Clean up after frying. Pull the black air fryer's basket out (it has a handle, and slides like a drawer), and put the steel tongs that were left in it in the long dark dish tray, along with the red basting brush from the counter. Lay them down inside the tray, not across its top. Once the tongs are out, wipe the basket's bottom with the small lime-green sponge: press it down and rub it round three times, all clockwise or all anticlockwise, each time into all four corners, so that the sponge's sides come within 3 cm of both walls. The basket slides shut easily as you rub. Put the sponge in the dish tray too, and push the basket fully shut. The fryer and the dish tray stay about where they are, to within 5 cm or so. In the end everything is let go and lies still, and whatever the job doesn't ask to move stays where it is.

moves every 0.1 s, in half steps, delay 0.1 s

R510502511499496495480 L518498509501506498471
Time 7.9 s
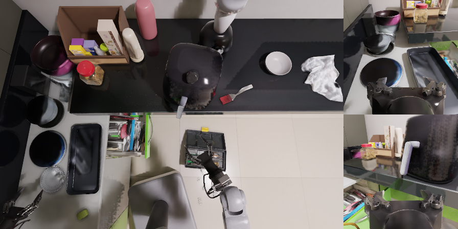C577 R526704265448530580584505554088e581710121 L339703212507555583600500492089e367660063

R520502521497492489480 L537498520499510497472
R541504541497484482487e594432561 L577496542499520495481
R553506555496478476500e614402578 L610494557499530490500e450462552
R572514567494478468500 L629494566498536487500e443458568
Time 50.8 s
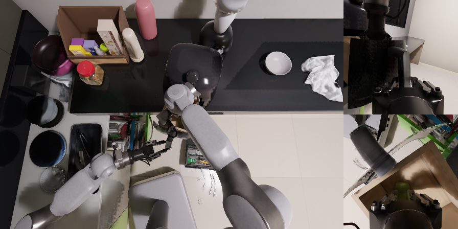C577 R514703288511599493443512581024e550596218 L502693261593519532536481409028e365685173

R467506497500498512490e490494497
R461504502502498513490e485492498
R472502504501500510490
R481502505500500507490
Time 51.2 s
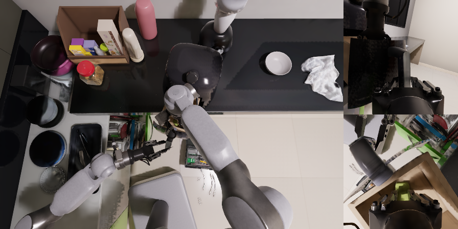C577 R508703288504600494442507581024e550595217 L502693261593519532536481409028e365685173

R482502506502500508490
R480502506502500508490
R480502502500500507490e494496499
R476502504502500508490e489494498
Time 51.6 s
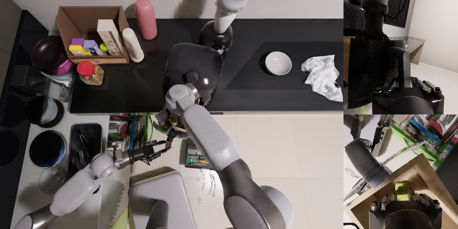C577 R505703289499600495442504581024e550595217 L502693261593519532536481409028e365685173

R486502503
R494502499
R494502499
R494502499
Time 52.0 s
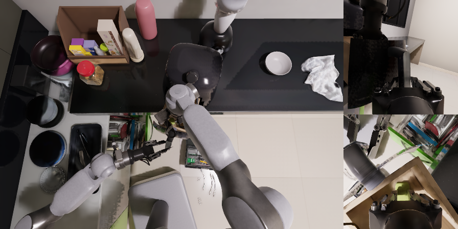C577 R504703290497600496442502582024e549595217 L502693261593519532536481409028e365685173

R494502499
R500500500
R500500500
hold
hold
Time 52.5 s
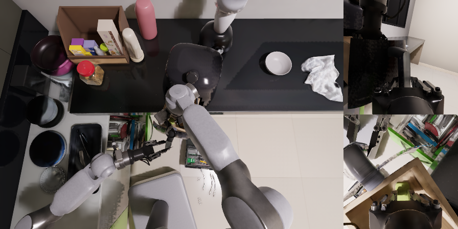C577 R504703290497600496442502581024e549595217 L502693261593519532536481409028e365685173

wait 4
R503492502
R506484506502500501490
R511460513504500505490
R516440519505500508490
R508422514507500509490 Le495486504
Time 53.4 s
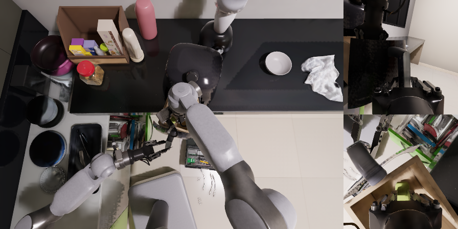C577 R506697292494600497442499581024e551593215 L502693261593519532536481409028e365684173

R496414502507500509490 Le495484504
R488406497505500508490
R489406496505500508490
R482408499505498510490
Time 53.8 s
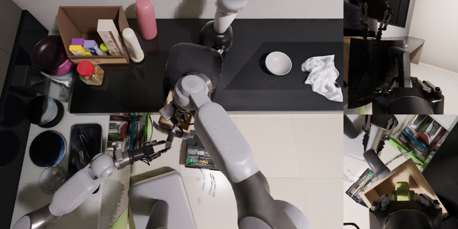C577 R505680291489599499442494581024e555590210 L502693261593520532536481409028e364683173

R478410498504498512490
R468420502504500516490
R460426504504500521490
R470448503501500517490 L503500511
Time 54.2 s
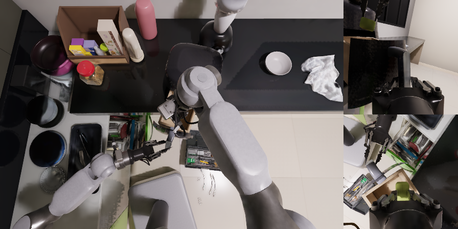C577 R498664290477597500442486581024e556587206 L502693261593520532536481409028e365683174

R482464503503500511490e493488491 L507500523
R492482502e486484489 L517500553
R501492503 L524500573
R501496503 L527500586
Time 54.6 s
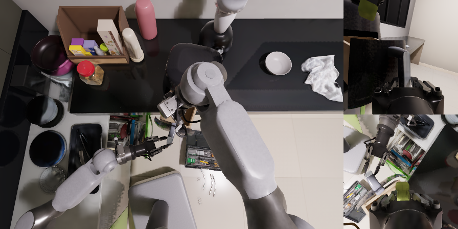C577 R496660290472596501443483580024e556586205 L505693270593520532535481408028e370682180

R499496502 L529500592
R499496502 L529500595
R499496502e484486492 L529500595
Re479484492 L528500589
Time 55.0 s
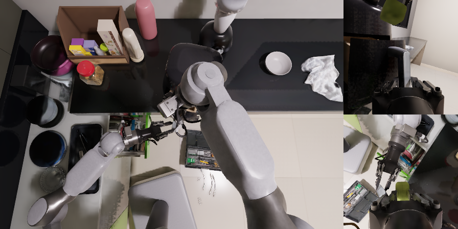C577 R495660290472596501443482580024e555586205 L512693288593520531535481408028e382680192

R503498502 L526500585
L517500561
L510500538
L505500522
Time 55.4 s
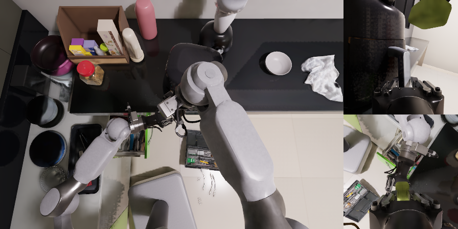C577 R496659291473596502443482580024e553584204 L516693300593520531535481408028e392677199

Re478486494 L502500515
Re481488493 L500500512
R504500500 L500500512
L500500512
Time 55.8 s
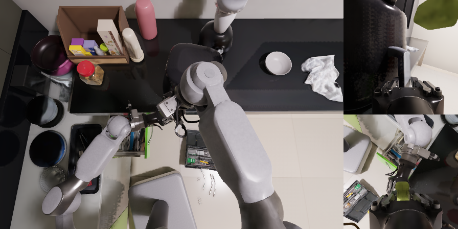C577 R496659291473596502443482580024e552583203 L516693301593520530534480408028e394677200

L500500512
L500500512
L500500512
L500500512
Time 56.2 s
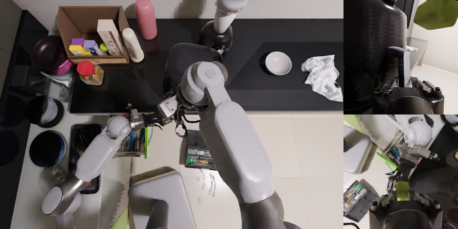C577 R496659291472596502443482580024e552583203 L516693301593520530534480408028e394677200

L500500512
L500500512
L500500504500498500530
L498500499500500500530
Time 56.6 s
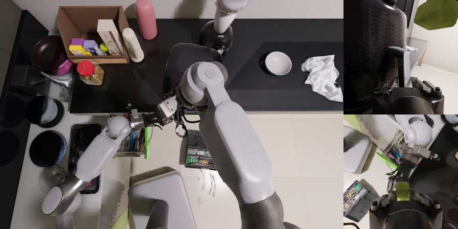C577 R496659291472596502443482580024e551583203 L516693301593520531535480409035e393677200

L491496492500502500522
L488488486501504498506
R486510501501498498490e478492498 L470482477
R469518500502496497490e469490500 L452476471502502497500
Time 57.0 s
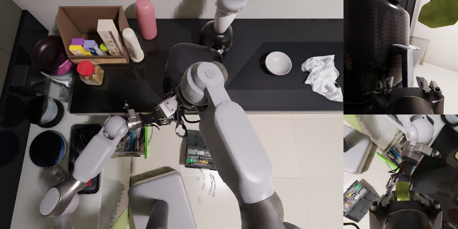C577 R495660291472596502443482580024e549582203 L510694300593521531535480409057e389678197

R438542498506490494490 L464500455509492493500
R414562500510486492490 L490526438516484489500
R396576491511482490490 L524556409518484485500
R390576492511482490490 L535564407522480483500
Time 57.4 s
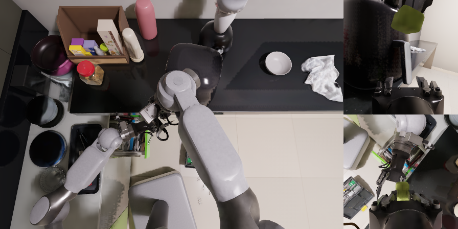C577 R478670292477597508435479573024e539582206 L502699293588513546547488413057e379686186

R390578492509482489490e447526541 L540566407519482484500
R389578494511482490490e453536547 L538564411516484484500
R384578491510484495490 L528540438513488487500e512568444
R387578490510486495490 L523526453505494491500e515550460
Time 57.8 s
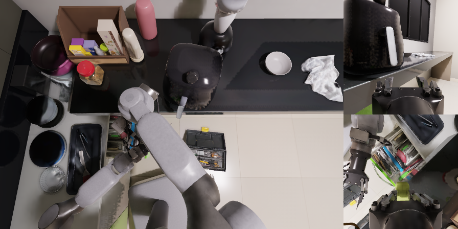C577 R454685291482597514425478563024e527587213 L506713279581499559559496419057e377701173

R394582490511492502490e463548546 L512496479502498492500
R397584492511498509490e484560553 L512482488501502494500
R395586477502504515490 L509482496
R393584468499510518490 L510484495
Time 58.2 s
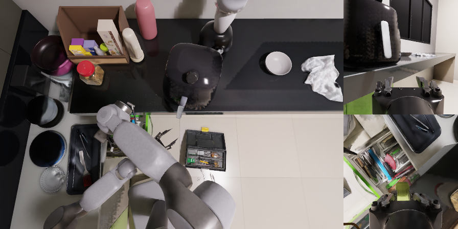C577 R432702290477595521426469560024e519597222 L506714277579498561560496420057e378706169

R392572458488518521490e485578552 L510484495
R393562449478524522490e494596560 L510484495
R388552446472530527490 L508488495
R384546444471530529490 L504492498
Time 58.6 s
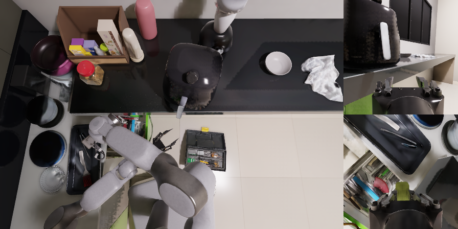C577 R410716280464592514444467576024e513613231 L507713277580496560560495420057e378706169

R390548446471528525490e478600536 L503494499
R396550452472528523490e480610533 L502496501
R422556467480520518490
R449560481488510512490
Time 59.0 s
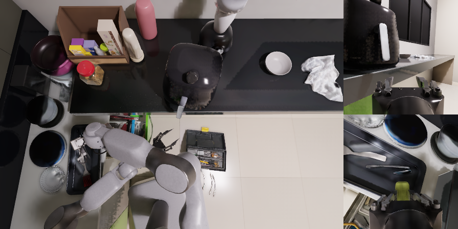C577 R389727270451587505464474590024e508630236 L508712277580496560560495420057e378706169

R473558495495506504490
R484558500
R491542504e491546504
R497530505e500542504
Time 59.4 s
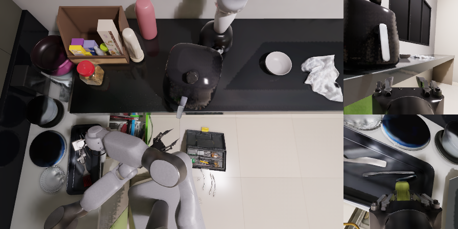C577 R385738269450587505466475591024e504639237 L508712277580496560560495420057e378706169

R497512501
hold
hold
hold
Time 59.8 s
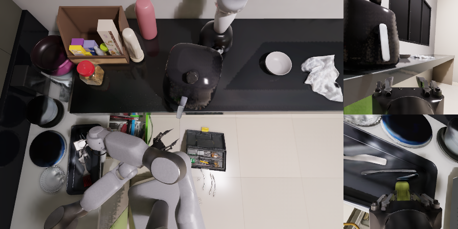C577 R385739269450586505467476591024e504643237 L508712277580496560560495420057e378706169

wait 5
R500498500500500500523
R502496501500500500523
R502488501500500500519
R503478499500498500506
R507450497
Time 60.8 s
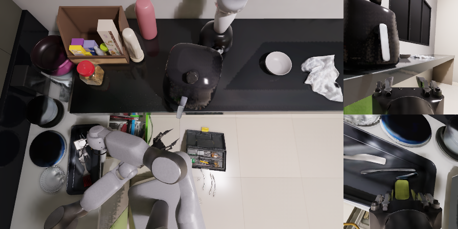C577 R385737270450587504466476591046e506641237 L508712277580496560560495420057e378706169

R513430498e530470504
R513418498e533466503
R511422493
R507442492
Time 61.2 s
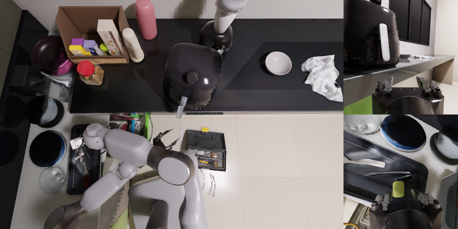C577 R389723270450587504466476591046e510636238 L508712277580496560560495420057e378706169

R505462496
R503484495
R499492497
R499500497
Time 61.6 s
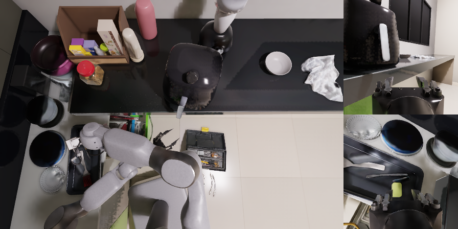C577 R389718269450586504466476591046e512632237 L508712277580496560560495420057e378706169

hold
hold
hold
hold
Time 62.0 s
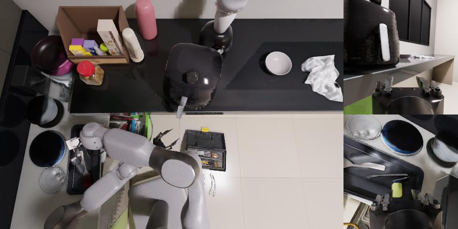C577 R389718269450586504466476591046e512632237 L508712277580496560560495420057e378706169

hold
hold
hold
hold
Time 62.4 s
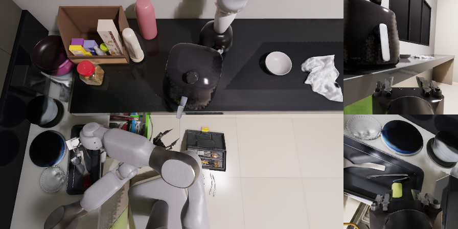C577 R389718269450586504466476591046e512632237 L508712277580496560560495420057e378706169

hold
hold
hold
hold
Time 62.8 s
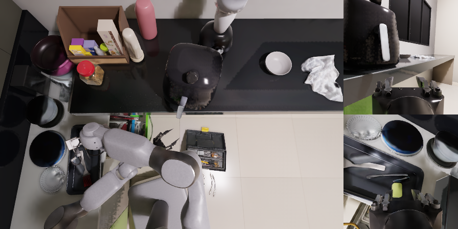C577 R389718269450586504466476591046e512632237 L508712277580496560560495420057e378706169

done
